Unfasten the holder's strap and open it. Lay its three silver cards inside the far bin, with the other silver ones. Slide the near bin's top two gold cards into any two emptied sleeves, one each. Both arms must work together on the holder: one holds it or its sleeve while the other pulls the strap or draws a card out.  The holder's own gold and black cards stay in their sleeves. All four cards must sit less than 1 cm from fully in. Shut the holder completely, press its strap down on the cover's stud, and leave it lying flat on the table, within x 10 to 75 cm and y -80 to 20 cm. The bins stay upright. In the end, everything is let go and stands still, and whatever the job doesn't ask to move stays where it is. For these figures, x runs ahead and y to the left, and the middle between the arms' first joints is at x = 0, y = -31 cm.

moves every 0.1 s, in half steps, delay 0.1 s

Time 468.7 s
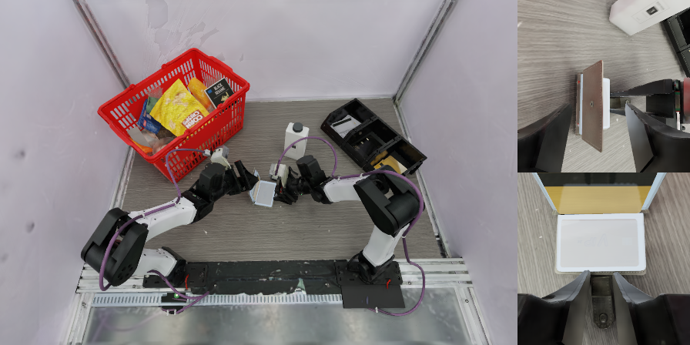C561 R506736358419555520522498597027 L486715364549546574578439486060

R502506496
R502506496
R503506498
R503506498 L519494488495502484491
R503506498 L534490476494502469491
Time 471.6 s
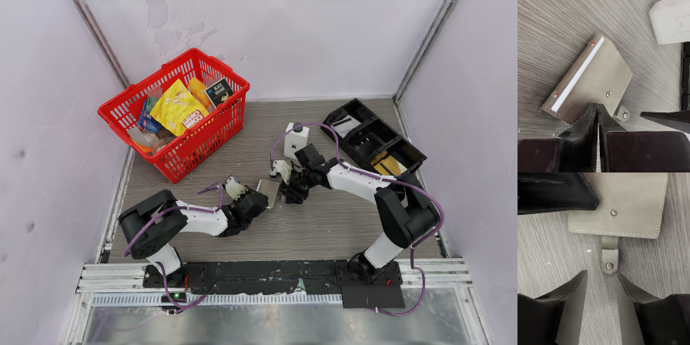C561 R517729351438578507520507598033 L499731356518555582565431532000

R481440537521500514500 L492502503499494506500
R479438539521500514500 L492502503499494506500
R479438539521500514500 L492502503499496506500
R480442536521500514500 L494504502
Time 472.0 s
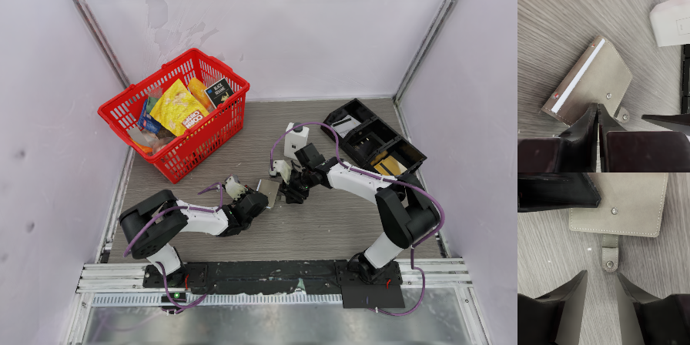C561 R517727352437578508520506598033 L499731356516554582564431533000

R484458525516500511500 L494504499
R491480515508500507500 L496504498
R495496509 L496504498
R496502508 L497502500
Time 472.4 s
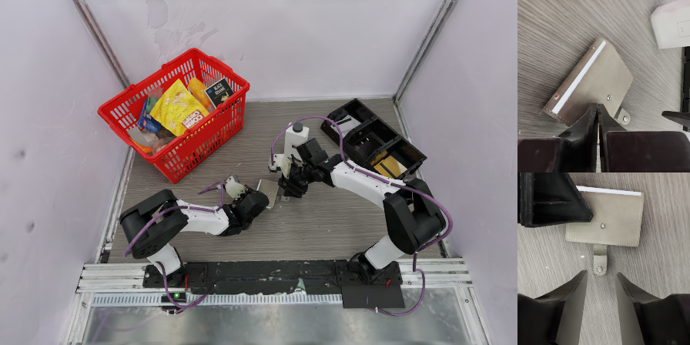C561 R515721355434574514519499598033 L499731357515555582565431534000

R496502505 L497502500
R498504504
R500506503 L499502498
R500506500 L499502498
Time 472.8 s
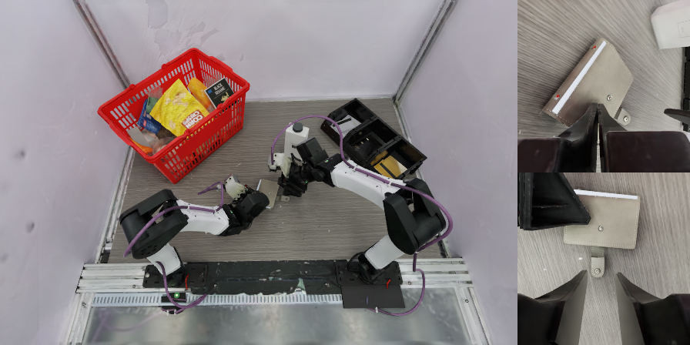C561 R515720356433573515519498598033 L499731357515555582565432534000

R500506497
R499506496
R499504496
R499502496 L499502498
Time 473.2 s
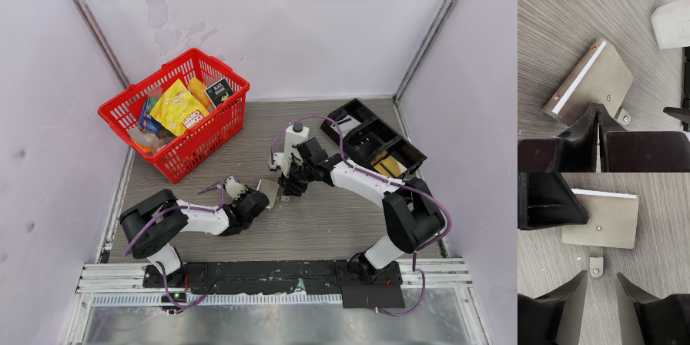C561 R515721356433573514520499598033 L499731357515555582565432534000

L499502498
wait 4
L500502497
L500502497
hold
hold
hold
R504522495500502500500
R505540491500506500500
R506552488499506498500
R507556487499508498500
R505546494499508498500
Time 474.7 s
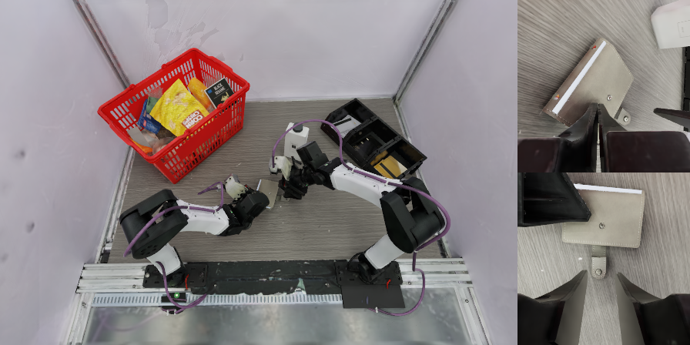C561 R515725355433573514520499598033 L499731357515555582565432534000

R505540496502508499500
R503536498500508497500
R505532496500506497500
R506532498500506497500
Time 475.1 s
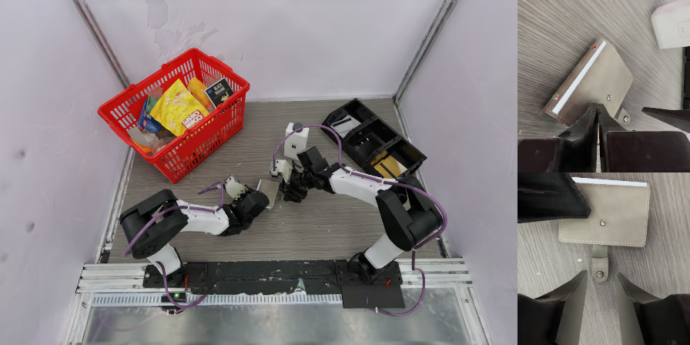C561 R515729355432572515522500598033 L499731357515555582565432534000

R508532497501506494500
R506534495501506494500
R506532495499506496500
R508528494499504496500
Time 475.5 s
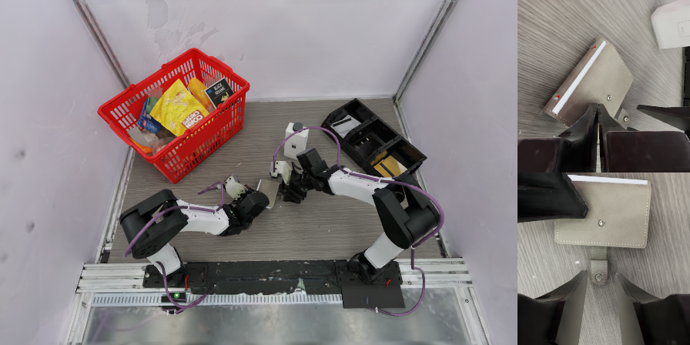C561 R515732355432572516522499597033 L499731357515555582565432534000

R508524494499504496500
R508518494499504496500
R508518494499504496500
R509518493498504494500
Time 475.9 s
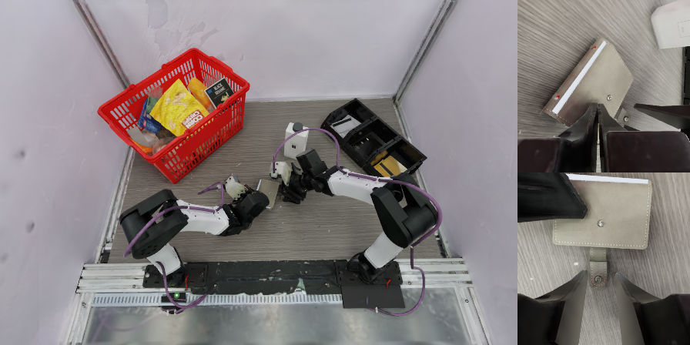C561 R515732355432571516522499597033 L499731357515555582565432534000

R509518493498504494500
R509518493498504494500
R506512495
R502506499
